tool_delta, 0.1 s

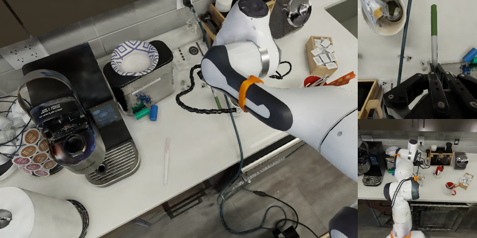R 105 707 492, -16 98 13, -86 -7 -51, 9. Camera 902, 0 90 43, 100 0 0

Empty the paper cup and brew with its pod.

R530524506500511515492
